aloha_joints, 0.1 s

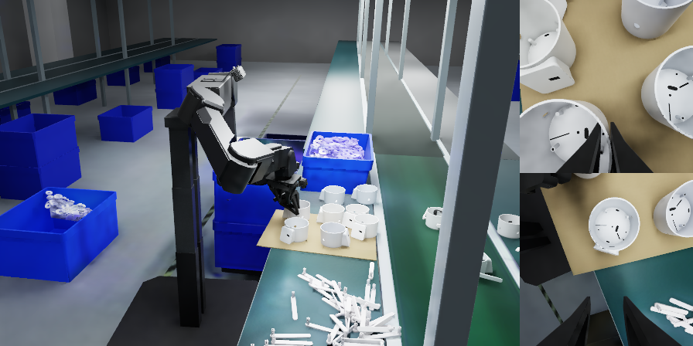R joints -60 61 87 -128 -65 -3 73, 389 -202 178, 6 14 -99, 91 -41 -1, 32. L joints 3 -1 -49 104 -7 24 -73, 431 -41 63, 53 -19 -82, -41 -91 -5, 9. Torso joints 72. Base. Camera 446 -1709 825, -9 94 -34, 100 9 0
[0.046, -0.019, -0.859, 1.814, -0.129, 0.418, -1.280, 0.09, -1.051, 1.065, 1.516, -2.242, -1.135, -0.050, 1.266, 0.32, 0.072, 0.000, 0.000, 0.000]

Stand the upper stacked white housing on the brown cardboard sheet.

[0.046, -0.019, -0.858, 1.809, -0.126, 0.418, -1.280, 0.00, -1.051, 1.065, 1.516, -2.242, -1.135, -0.050, 1.266, 0.32, 0.072, 0.000, 0.000, 0.000]
